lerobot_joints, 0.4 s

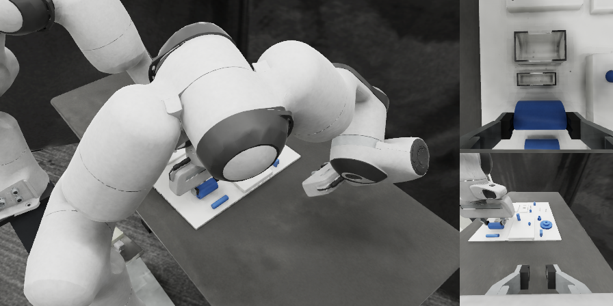R joints -39 31 25 -114 36 122 -88, 559 -299 133, -1 71 -70, 100 2 0, 20. L joints -53 26 9 -136 -13 161 -79, 367 -87 42, 0 0 -100, 100 1 0, 57. Camera -78 -716 922, 45 54 -71, 76 -64 0
{"right_j1.pos": -39.5, "right_j2.pos": 30.8, "right_j3.pos": 25.0, "right_j4.pos": -114.5, "right_j5.pos": 36.3, "right_j6.pos": 121.6, "right_j7.pos": -87.7, "right_grip.pos": 26, "left_j1.pos": -53.0, "left_j2.pos": 26.1, "left_j3.pos": 8.8, "left_j4.pos": -135.8, "left_j5.pos": -13.1, "left_j6.pos": 161.5, "left_j7.pos": -78.7, "left_grip.pos": 73}

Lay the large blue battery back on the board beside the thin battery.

{"right_j1.pos": -39.5, "right_j2.pos": 30.8, "right_j3.pos": 25.0, "right_j4.pos": -114.5, "right_j5.pos": 36.3, "right_j6.pos": 121.6, "right_j7.pos": -87.7, "right_grip.pos": 77, "left_j1.pos": -52.9, "left_j2.pos": 26.2, "left_j3.pos": 8.8, "left_j4.pos": -135.7, "left_j5.pos": -13.1, "left_j6.pos": 161.5, "left_j7.pos": -78.6, "left_grip.pos": 100}
